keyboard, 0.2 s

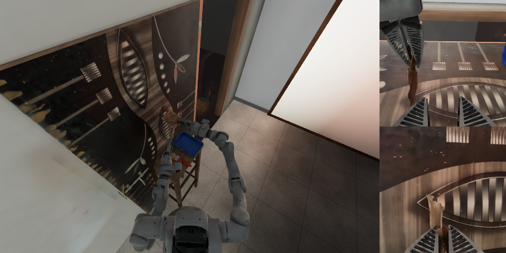R -60 834 714, -81 16 56, 13 99 -10, 10. L -120 900 565, 8 4 100, 3 100 -4, 42. Camera 906, 1 78 62, 100 -1 0

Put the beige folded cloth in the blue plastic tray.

R> r1 s1 x6 L> d13 r38 w35
